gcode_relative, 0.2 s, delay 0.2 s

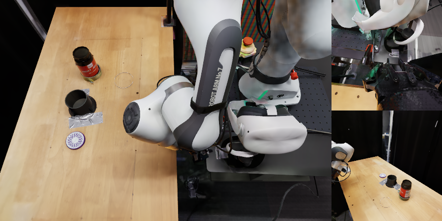R 195 248 47, -63 -11 -77, -17 98 0, 38. Camera 319 475 729, 3 -45 -89, -100 -7 0

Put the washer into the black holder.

G91 G1 X-5.2 Y-7.6 Z-4.7 A0.0 B-0.1 C-9.2 S38.1
